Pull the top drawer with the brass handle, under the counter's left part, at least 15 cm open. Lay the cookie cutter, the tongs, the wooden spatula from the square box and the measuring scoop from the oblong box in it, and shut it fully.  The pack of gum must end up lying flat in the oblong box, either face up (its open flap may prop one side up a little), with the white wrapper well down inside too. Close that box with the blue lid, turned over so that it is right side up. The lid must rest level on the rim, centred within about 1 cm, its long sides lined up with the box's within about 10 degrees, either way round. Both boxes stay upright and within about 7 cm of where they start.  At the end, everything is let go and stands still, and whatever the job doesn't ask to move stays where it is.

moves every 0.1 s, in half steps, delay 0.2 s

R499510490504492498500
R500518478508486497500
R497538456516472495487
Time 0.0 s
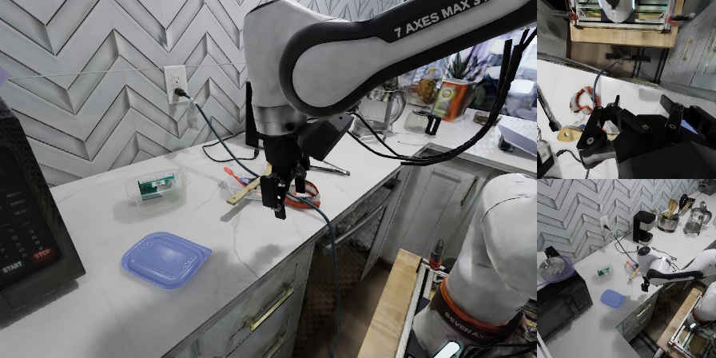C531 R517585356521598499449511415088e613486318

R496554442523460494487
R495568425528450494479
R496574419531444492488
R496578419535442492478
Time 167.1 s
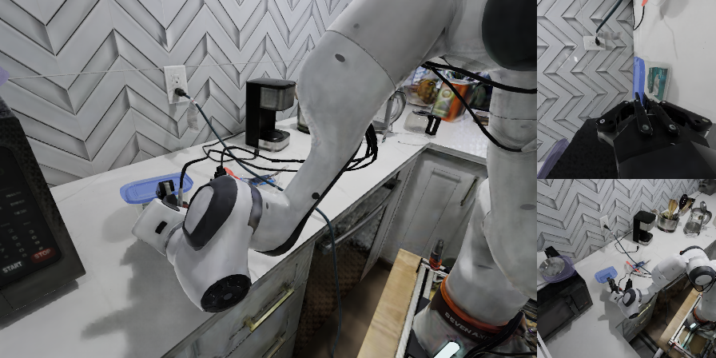C531 R442592374446515583506599486011e563499338

R514486497500502494489
R514486497
R512490497
R510496499
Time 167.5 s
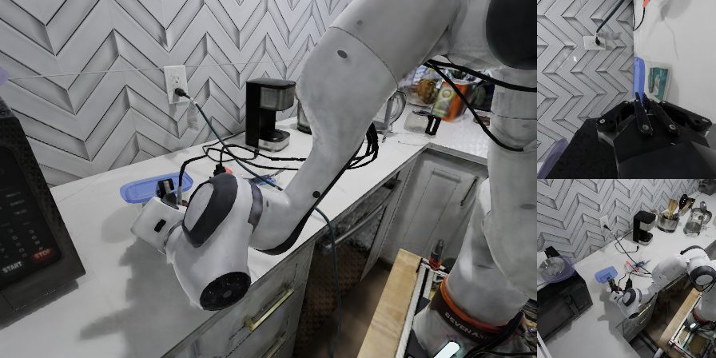C531 R442591374446516583508599486011e564499337

R508500501
R508482499
R508462495
R509442491
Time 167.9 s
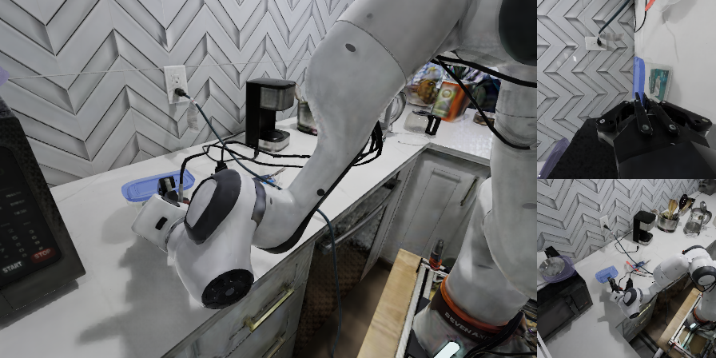C531 R444590374447516583509599486011e566497337

R511430487
R511446491
R508468495
R504490500
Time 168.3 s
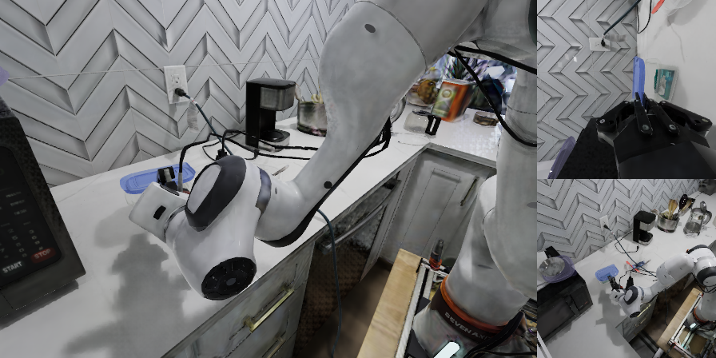C531 R444583373447517583509599486011e570495335

hold
R498506502
R496504502
R496502502
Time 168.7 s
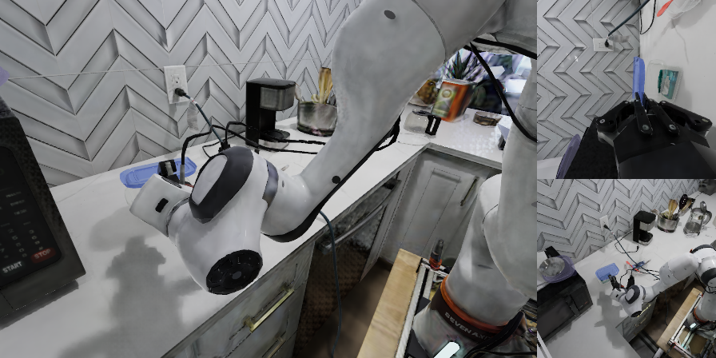C531 R446580372447516583509599487011e573493333

R496502500
R496502500
R494502500
R494502500
R494502500
R494502500
R494496502507498490490
R494490504512496479490
R492476505523492457490
R491464509532490442490
R493454510539488429490
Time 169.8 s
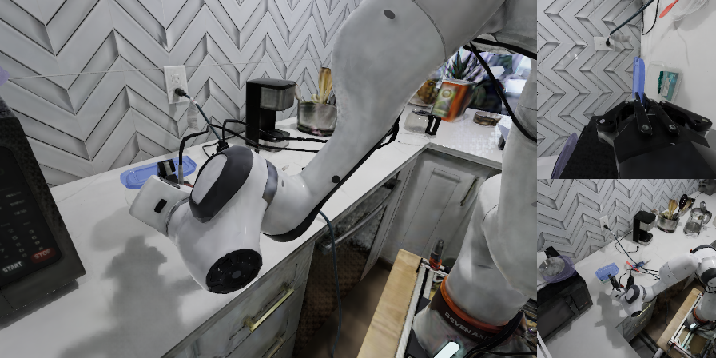C531 R445579372447516583515598490011e573493333

R497448510546486421490
R501452508548484417490
R506460506550482415490
R508468507552480413490
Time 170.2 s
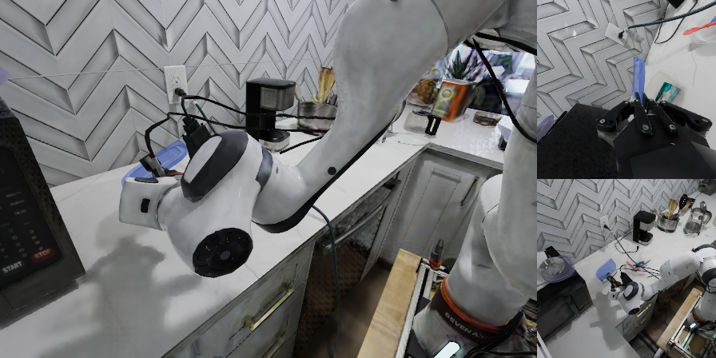C531 R443575373448519583548587511011e574492333

R508472505552480413490
R508474507552480411490
R508474505552480413490
R508476505552480413490
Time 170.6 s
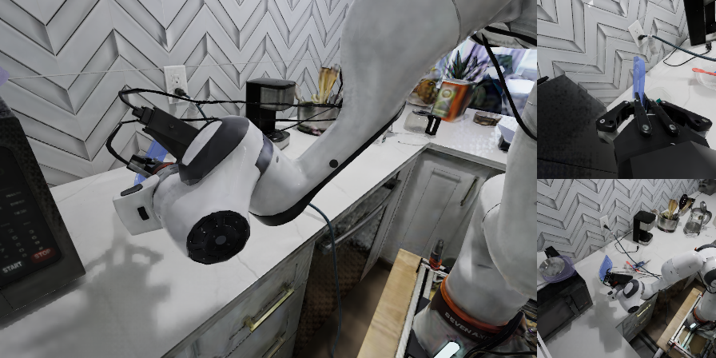C531 R443571373448520583577552536011e576492332

R508480507554480414490
R508486507554480414490
R508492507556482414490
R510496505556482416490
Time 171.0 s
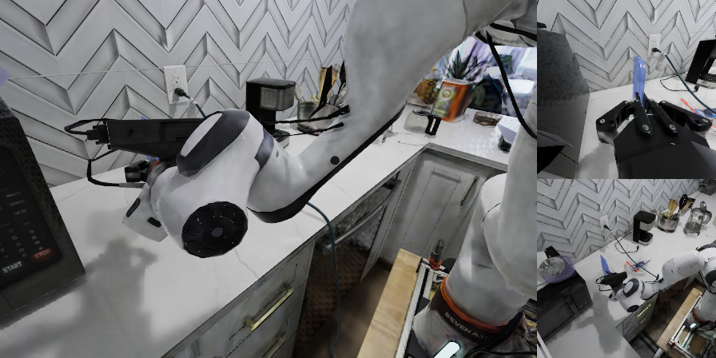C531 R443569373448521583585502553011e577491332

R510498505558482416490
R510504507560484416490
R509508509562484416490
R505518512560486422490
